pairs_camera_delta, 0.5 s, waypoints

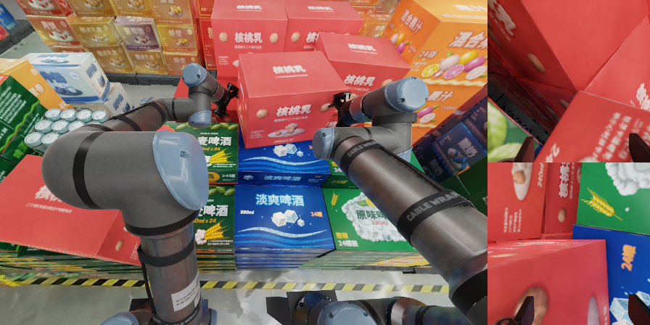R 328 -163 716, -8 -5 99, 7 100 6, 87. L -51 -260 890, 36 6 93, 52 -84 -15, 87. Camera 1671, 2 -56 -83

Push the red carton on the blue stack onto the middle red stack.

R: position x=+0 y=+0 z=+0 rotation rx=-0.4 ry=+0.1 rz=+0.2 | L: position x=+10 y=-1 z=-1 rotation rx=-0.1 ry=+1.0 rz=+0.4 grip=-1
